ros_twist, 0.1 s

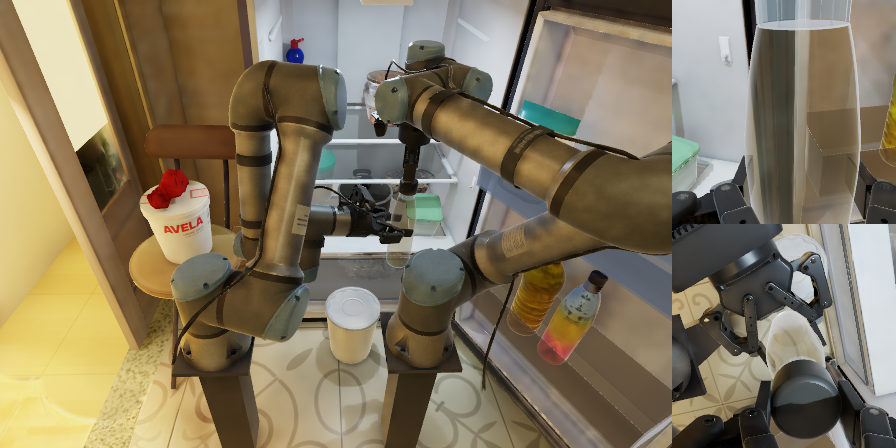R 272 -220 373, 1 -1 -100, 97 -23 1, 46. L 272 -228 241, 25 -94 -25, -97 -26 0, 64. Camera -567 -10 878, 80 -3 -60, -3 -100 2

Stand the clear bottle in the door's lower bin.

right_twist: {linear: {x: 0.005, y: 0.000, z: -0.019}, angular: {x: 0.00, y: 0.00, z: 0.00}}
right_gripper: {position: 0.006}
left_twist: {linear: {x: 0.000, y: 0.000, z: 0.000}, angular: {x: 0.00, y: 0.00, z: 0.00}}
left_gripper: {position: 0.024}
